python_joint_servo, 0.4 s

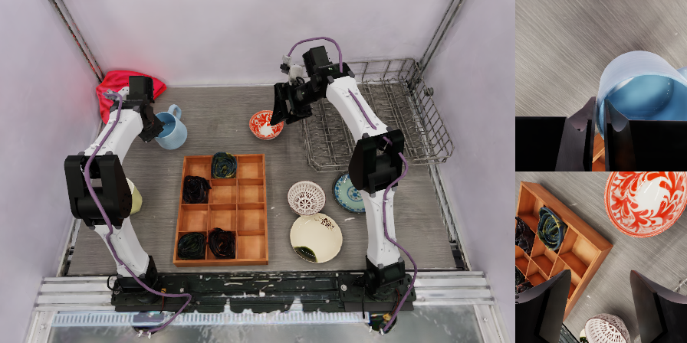R joints 16 132 129 -60 -34 1, 464 -66 163, 21 64 -74, 46 -73 -51, 61. L joints -1 108 86 -38 -18 -41, 449 334 123, 47 31 -83, 69 -72 12, 5. Camera -170 -5 965, 49 1 -87, -1 -100 -2
right.servo_j([0.281, 2.308, 2.252, -1.046, -0.585, 0.021])
right.gripper.move(0.061)
left.servo_j([-0.012, 1.877, 1.505, -0.670, -0.309, -0.713])
left.gripper.move(0.005)

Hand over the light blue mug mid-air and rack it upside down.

right.servo_j([0.224, 2.158, 2.238, -1.202, -0.742, 0.480])
right.gripper.move(0.062)
left.servo_j([-0.130, 1.720, 1.242, -0.084, -0.037, -0.658])
left.gripper.move(0.000)
